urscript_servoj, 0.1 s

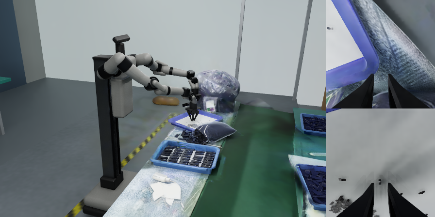R joints -33 -31 -50 -37 -71 -1 -77, 446 217 28, 0 0 -100, 60 80 0, 18. L joints -8 66 -1 -91 -36 -53 -76, 404 425 75, 0 0 -100, -69 73 0, 18. Camera 906 -1720 836, -32 88 -34, 94 34 0
servoj([-0.5678, -0.5465, -0.8682, -0.6443, -1.2414, -0.0128, -1.3429]) # right
rq_move(205) # right
servoj([-0.1384, 1.1507, -0.0203, -1.5821, -0.6199, -0.9324, -1.3286]) # left
rq_move(204) # left

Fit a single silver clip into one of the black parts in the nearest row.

servoj([-0.5572, -0.5574, -0.8537, -0.6224, -1.2613, -0.0245, -1.3312]) # right
rq_move(202) # left
